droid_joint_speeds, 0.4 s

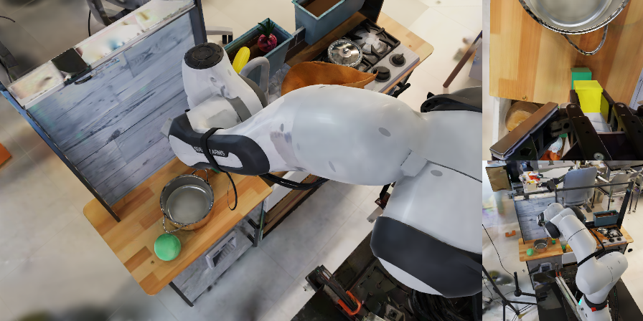R joints 22 68 -20 -70 26 134 75, 726 102 92, 0 0 -100, 98 18 0, 29. Camera 345 360 944, 34 -30 -89, -67 -74 0

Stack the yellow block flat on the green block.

[-0.02, 0.10, 0.02, 0.07, -0.01, 0.04, -0.06, 1.00]
